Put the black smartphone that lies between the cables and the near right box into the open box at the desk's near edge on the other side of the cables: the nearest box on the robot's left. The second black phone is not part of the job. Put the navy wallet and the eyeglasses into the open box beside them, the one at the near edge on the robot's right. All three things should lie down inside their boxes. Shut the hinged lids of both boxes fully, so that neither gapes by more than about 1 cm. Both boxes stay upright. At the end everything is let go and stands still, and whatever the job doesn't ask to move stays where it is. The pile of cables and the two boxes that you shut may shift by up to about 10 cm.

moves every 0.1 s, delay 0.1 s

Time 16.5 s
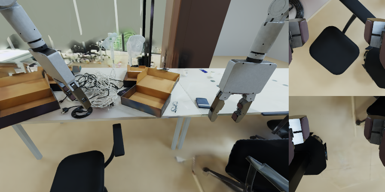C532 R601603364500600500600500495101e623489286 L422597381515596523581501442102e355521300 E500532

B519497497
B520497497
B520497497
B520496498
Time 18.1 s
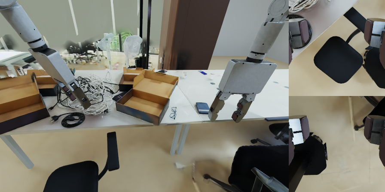C532 R602601363500600500600500495101e623487285 L423595381515596523581501441102e356519300 E500532

B520496497
B520496497
B519496497
B519496497
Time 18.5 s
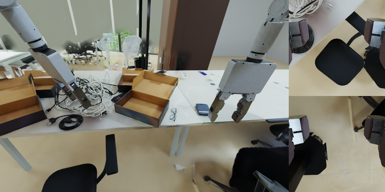C533 R602599363500600500600500494101e623485284 L424593381516596523581501441102e356517301 E500532

B519496498
B519496498
B520496498
B520496498
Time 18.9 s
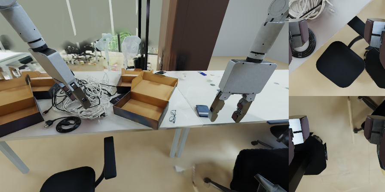C533 R597600364500600500600500494101e619486286 L419594382515596523581501441102e351518301 E500532

B520496498
B519497497
B519497497
B519497497
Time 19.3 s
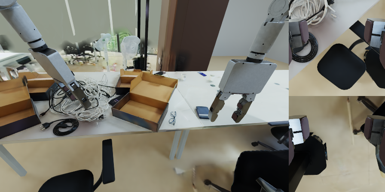C533 R603599366500600500600500495101e625485287 L425593383515596523581501442102e357517302 E500532

B519497497
B520498498
B520500498
B520501497
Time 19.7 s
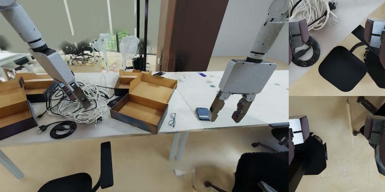C532 R599605366500600500600500496101e621491288 L421599382515596523582501442102e354523301 E500532

B520501497
B519501498
B519501497
B519501497
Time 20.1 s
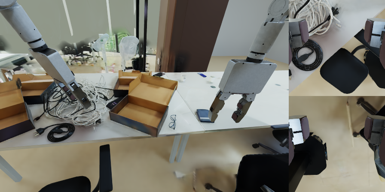C533 R602602363500600500600500494101e623488284 L423595381516596523581501441102e355520301 E500532

B519501497
B520502497
B520502498
B520502498
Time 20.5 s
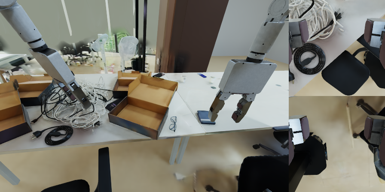C532 R604597363500600500600500495101e626483284 L425591379515596523581501442102e358515298 E500532

B520502498
B519502497
B519502497
B519502497
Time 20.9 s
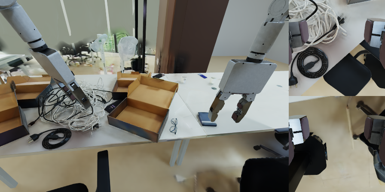C533 R600602363500600500600500495101e622488285 L421596380515596523581501442102e354520299 E500532

B519502497
B520502497
B520502497
B520502498
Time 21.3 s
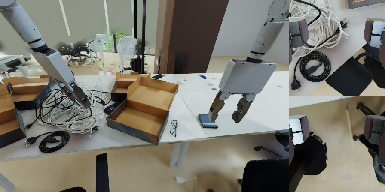C533 R600603362500600500600500494101e621489284 L422597381516596523581501441102e354521300 E500532

B520502498
B519502497
B519502497
B519502497
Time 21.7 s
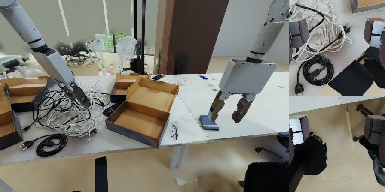C533 R600600364500600500600500495101e622486286 L422594382515596523581501442102e354518301 E500532

B519502497
B520502497
B520502498
B520502498
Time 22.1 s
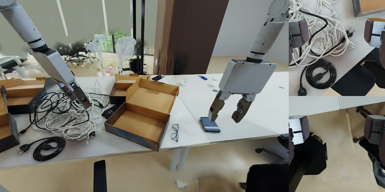C532 R599602364500600500600500495101e620487286 L420595382515596523581501442102e353520301 E500532

B520502498
B519502497
B519502497
B519502497
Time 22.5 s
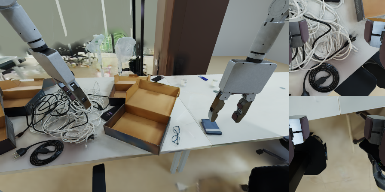C532 R601600361500600500600500494101e622485283 L422593379516596523581501441102e355518299 E500532

B519502497
B520502498
B520502497
B520502497
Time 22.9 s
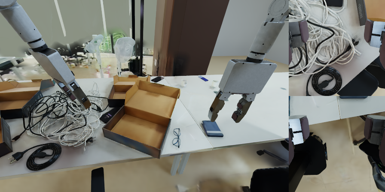C532 R599599364500600500600500494101e621485285 L421593382516596523581501441102e353517302 E500532

B520502497
B519502497
B519502498
B519502498
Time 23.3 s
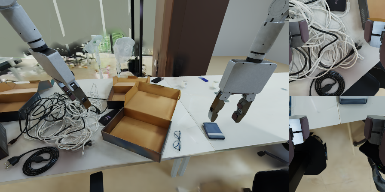C532 R598601367500600500600500494101e619487288 L419594385516596523581501441102e351519305 E500532

B519502498
B520502497
B520502497
B520502497
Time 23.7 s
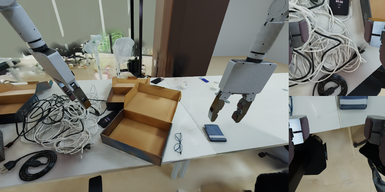C533 R600601364500600500600500495101e622486286 L422594381515596523581501442102e354519301 E500532

B520502497
B519502498
B519502498
B519502498
